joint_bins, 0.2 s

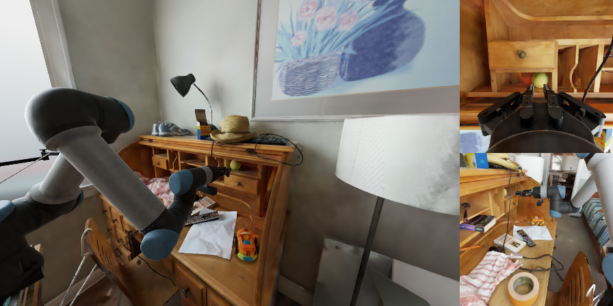R joints -239 -50 104 -219 -32 -193, 630 -389 287, 99 0 -14, 0 100 0, 24. Camera 93 -732 509, 84 50 -21, 51 -86 0

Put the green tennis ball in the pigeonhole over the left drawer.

128 128 129 128 128 128 72
